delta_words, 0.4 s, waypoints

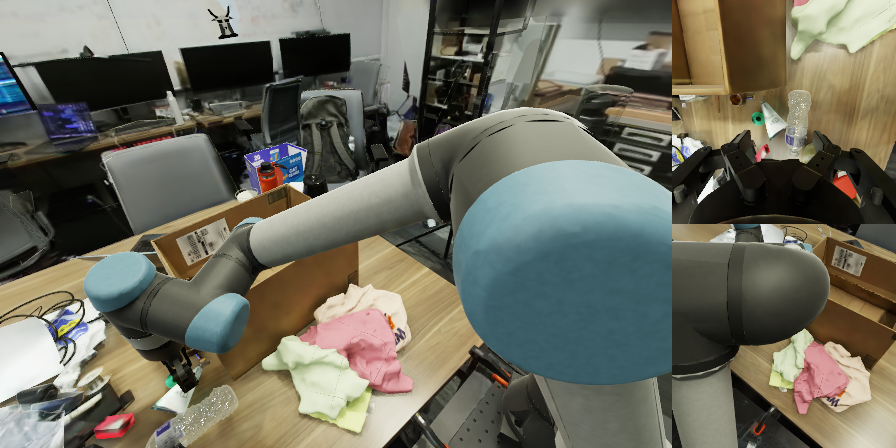R -329 544 307, -14 98 15, 64 21 -74, 85. Camera 765, -3 59 81, 100 5 0

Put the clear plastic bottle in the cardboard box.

R right 8 down 130 near 19 tipnear 1 cw 3 tipright 2 open 1
